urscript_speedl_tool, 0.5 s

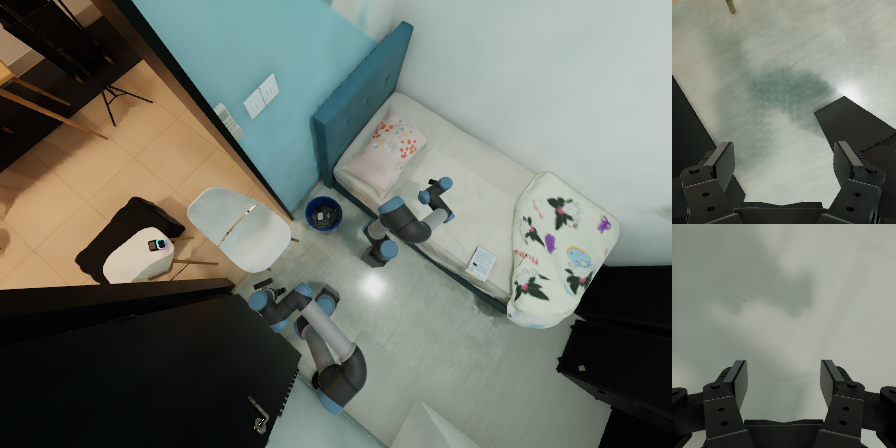R 625 1385 491, -1 100 0, 95 1 -32, 50. L -321 1207 -114, 0 100 0, 92 0 40, 66. Camera 1964, 1 97 22, 100 -1 0

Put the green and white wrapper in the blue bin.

speedl(in_tool([0.034, 0.201, 0.007, 0.00, 0.00, -0.29]), a=5) # right
rq_move(106) # right
speedl(in_tool([0.000, 0.000, 0.000, 0.00, 0.00, 0.00]), a=5) # left
rq_move(58) # left
